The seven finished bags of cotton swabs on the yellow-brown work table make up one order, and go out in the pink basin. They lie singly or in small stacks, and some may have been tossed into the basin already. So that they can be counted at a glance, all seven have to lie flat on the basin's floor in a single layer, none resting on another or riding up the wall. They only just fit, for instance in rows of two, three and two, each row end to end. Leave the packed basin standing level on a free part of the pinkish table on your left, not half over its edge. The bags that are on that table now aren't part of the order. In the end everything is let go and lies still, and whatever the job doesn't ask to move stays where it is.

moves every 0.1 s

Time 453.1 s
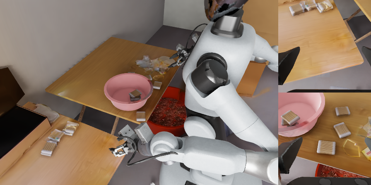C541 R543702556421560514518501598099e678655489 L475705401438558553564497577099e609656340

R494498496500499499500
R488497493500498499500
R471504482502491495473
R459514475503485491473e490505580
R451516469503478489481e481481627
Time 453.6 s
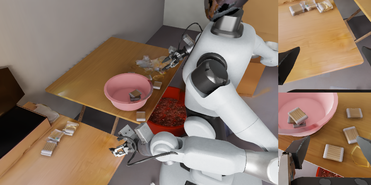C541 R530705548426567504503497600075e673655510 L475705401438558553564497577099e609656340

R453522468503474485495
R457524471504473483500
R460525474505474483500e402436621
R460527478506475483500
R458530480507473481500e370444568
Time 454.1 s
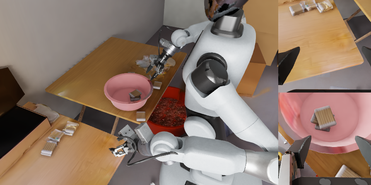C541 R511713531443580482467498594074e646636565 L475705401438558553564497577099e609656340

R468526489507478484500e390447553
R462533494510475481500e367437549
R454539497513472478500e345431540
R456540504515476480500e353432530
R459538516517480482500e366430521
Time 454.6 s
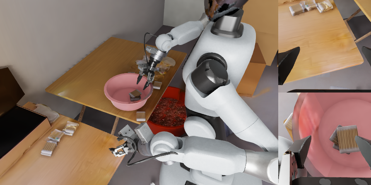C541 R497721511458583464445508583074e614634576 L475705401438558553564497577099e609656340

R471529531518485486500e398434513
R482519540517491490500e433444506
R491509535511497495500e469466502
R498504514503500499500
R502502501
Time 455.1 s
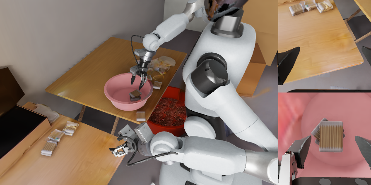C541 R491728520470592474437502578074e591619579 L475705401438558553564497577099e609656340

hold
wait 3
R500509500
R500519500
R501527501
R500528501e484501497
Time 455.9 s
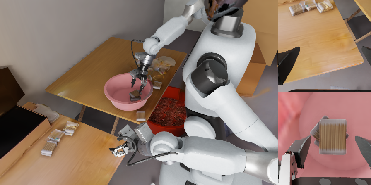C541 R491735520470591473437502578074e589621579 L475705401438558553564497577099e609656340

R500523502e483497497
R501518503
R499509503501500500467
R499504501501500500467
R499501501501500500477
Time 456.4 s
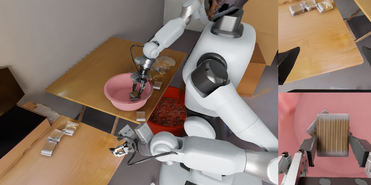C541 R492741520470592474437502578052e585620578 L475705401438558553564497577099e609656340

R499501500500500500489
R499501500500500500489
R500501501500500500489
R499492500
R499483500
R482483487500492500490e476484496
R466488475500484500490e451485488
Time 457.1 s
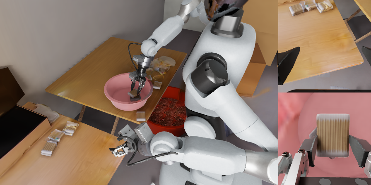C541 R490737518472592472434503575052e583618578 L475705401438558553564497577099e609656340

R456495473501479501490
R457502478501478501490
R467506486501487500490
R476507494501496500490
R489505498
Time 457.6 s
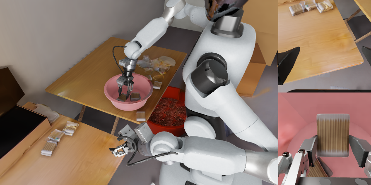C541 R472738505480592466416502554052e559616568 L475705401438558553564497577099e609656340

R496501499
hold
hold
hold
R500509500
R500520501500499501490
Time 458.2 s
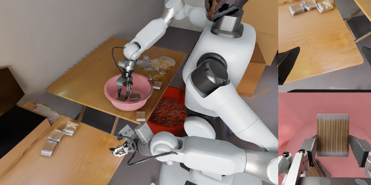C541 R471740505480592465415502553052e558618568 L475705401438558553564497577099e609656340

R502522501
R502518502
R500514501
R500514501
R500509500500500500514
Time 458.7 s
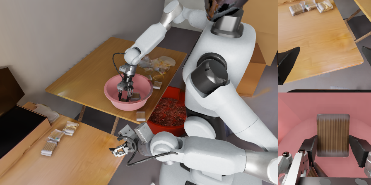C541 R472748505480592465415502553053e556622566 L475705401438558553564497577099e609656340

R500503501500500500509
R499500501500500500506
hold
hold
hold
R501489500
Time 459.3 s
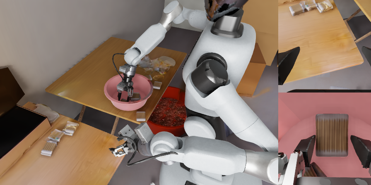C541 R472748506480592465415502553060e557622567 L475705401438558553564497577099e609656340

R502478501
R510477506501513498500
R518481510502527496500
R523486506502530495529
R521487502501530496529e520500509
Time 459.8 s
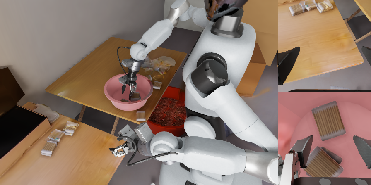C541 R477739512474594478441503581076e567621572 L475705401438558553564497577099e609656340

R519489502501530496520e509490505
R519491507503529495505
R520491508503529495500
R522490507502529495500
R521492507501521497500e504490503
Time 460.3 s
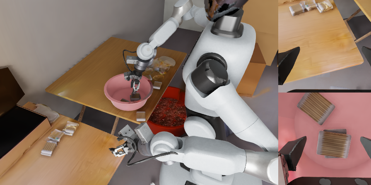C541 R487734518474597496493502600088e571620574 L475705401438558553564497577099e609656340

R520495508500513499500e506484504
R514498508501506499500
R507500502
hold
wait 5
R501509500
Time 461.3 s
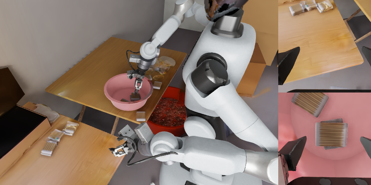C541 R491733520475597499501502600088e572616575 L475705401438558553564497577099e609656340

R502518500500501500500
R503526501
R502528501500502499500e489507495
R501523502e488503495
R500517502
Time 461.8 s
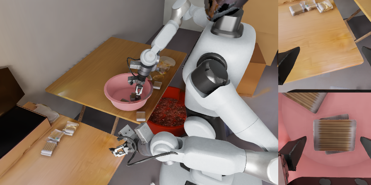C541 R492745519476597499503502600088e568620573 L475705401438558553564497577099e609656340

R499509503500500500468
R500504501500500500469
R500501502500500501478
R500501501500500500488
R501501501500500500488
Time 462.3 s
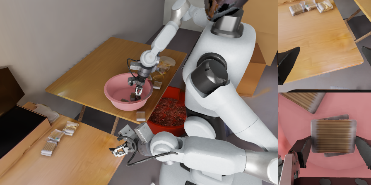C541 R492746520475597499503502600069e567621572 L475705401438558553564497577099e609656340

R501500501500500500488
R497491501
R494481501500501500490
R471482503500515501490
R453489504500527501490e467506483
R443496504501531501490e460515476
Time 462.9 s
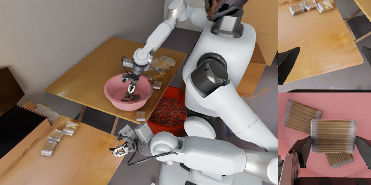C541 R481741521477597505529502596069e560621569 L475705401438558553564497577099e609656340

R445499507501532501490
R455504505500522501490
R465506505500511501490
R482504506501505500490e493513491
R493500504e500509498
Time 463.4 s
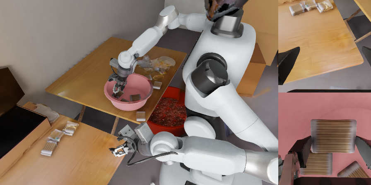C541 R465742523479597512553501585069e549628560 L475705401438558553564497577099e609656340

hold
hold
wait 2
R500506501
R501512501
R503514499
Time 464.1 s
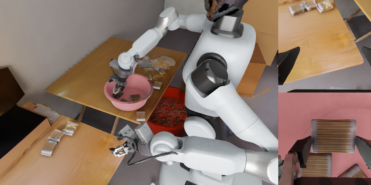C541 R465744524478597512553501585069e549630560 L475705401438558553564497577099e609656340

R502512497
R501511497
R501511497e502512498
R501507498500501500514e503510499
R501503498499501500507
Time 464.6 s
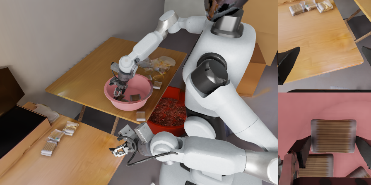C541 R466750523479597512554501584073e549634559 L475705401438558553564497577099e609656340

R499500499499500500505
hold
hold
hold
R501490499
R502480500
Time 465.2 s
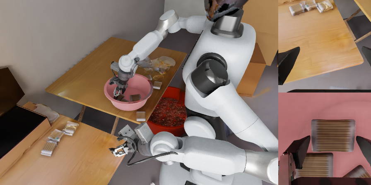C541 R466747523479597512554502584076e551633560 L475705401438558553564497577099e609656340

R517476499500488501500
R533479497500476501500
R541486496500471499500
R537488493500469499500e533485521
R537490495500469500500e533483519
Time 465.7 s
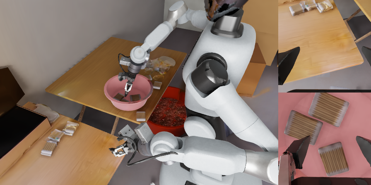C541 R478739522475597503517501598076e563625570 L475705401438558553564497577099e609656340

R540491496500470499500
R536495497500480499500
R529498497500490500500
R517500497500495499500e504487503
R506500497e496488500
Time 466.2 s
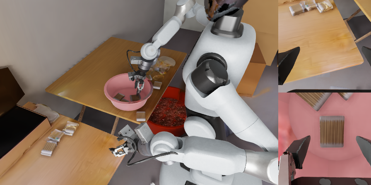C541 R493737521476597495486502599076e574618575 L475705401438558553564497577099e609656340

hold
hold
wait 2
R499509500
R498518501
R500525502
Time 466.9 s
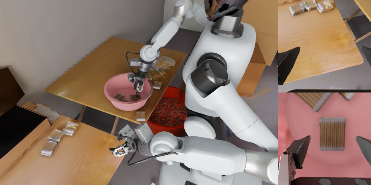C541 R492741521476597495486502599076e572618575 L475705401438558553564497577099e609656340

R501527502e484499494
R501522501e483493493
R502516503
R501508503500499500464
R501504501500499500464
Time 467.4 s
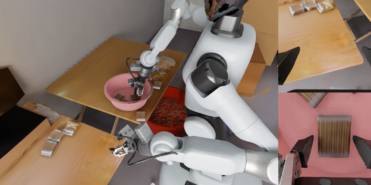C541 R492749520476597494485502599060e567618573 L475705401438558553564497577099e609656340

R500501501501500500475
R501501501501500500488
R501501501500500500488
R501501501500500500488
R499490502
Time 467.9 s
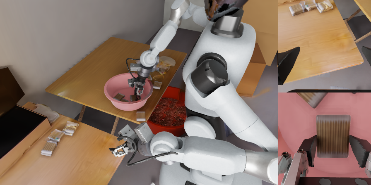C541 R492749521476597495485502599053e567617572 L475705401438558553564497577099e609656340

R498480502
R492480501500485501490e494472498
R489487500500470501490e487468494
R490493507501467500490
R490496509501468499490
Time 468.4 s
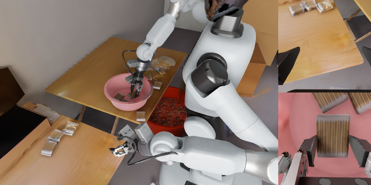C541 R489742519478597485452503588053e564608571 L475705401438558553564497577099e609656340

R489496508502468499490
R487496507501468500490e473477482
R484499508501476501490e475485483
R482502512502485500490
R489502507501493500490
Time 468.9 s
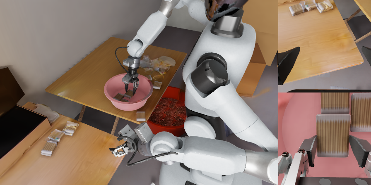C541 R482742521488597478416502554052e553600564 L475705401438558553564497577099e609656340

R494500503
hold
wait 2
R501505500
R501511501
R500513500
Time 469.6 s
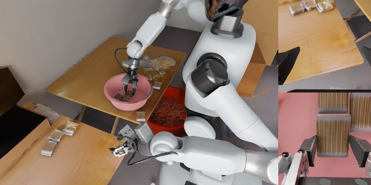C541 R482745521488597478416502553052e551602563 L475705401438558553564497577099e609656340

R498512499
R497510498
R497510498
R498505498500499500514
R498501499500499500505
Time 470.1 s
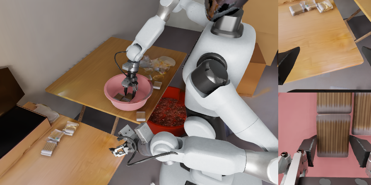C541 R482749521489597478415502553056e549605562 L475705401438558553564497577099e609656340

hold
hold
hold
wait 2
R500489500
R500479499
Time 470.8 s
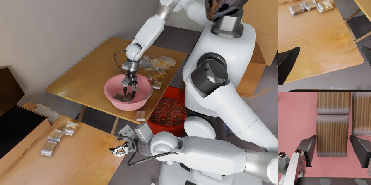C541 R481746521489597478415502552057e550603562 L475705401438558553564497577099e609656340

R506465486500501500515
R513457471500501500515e516475507
R519457455502492499511e505471497
R523462448505485498500
R523470448509477498500
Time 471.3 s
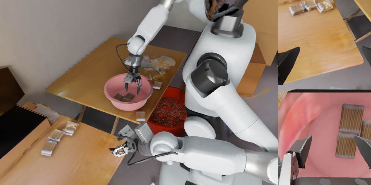C541 R489728504493598484409500541071e550590558 L475705401438558553564497577099e609656340

R522476453511472497500
R523484452512472496500e463467446
R522490450513472497500e462473440
R523511455509482497500
R520529459503492499500
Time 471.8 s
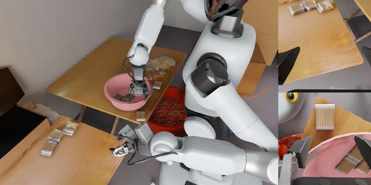C541 R498724482500600500400500501071e534579537 L475705401438558553564497577098e609656340

R514533477
R508528490
R500515500
R500505501
hold
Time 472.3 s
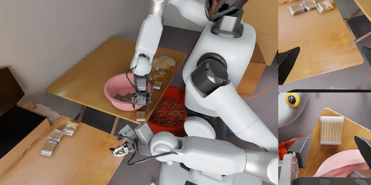C541 R502734476501600501400501499071e528589533 L475705401438558553564497577098e609656340

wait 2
R499500500
R499500498501501500500
R499507497
R500515496500502500500
R501512499
R502504500
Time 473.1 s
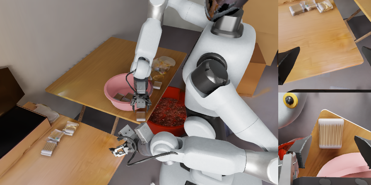C541 R501738475501600502400501501071e527593532 L475705401438558553564497577098e609656340

hold
hold
R501509500
R501518499
R502524500
R501526500
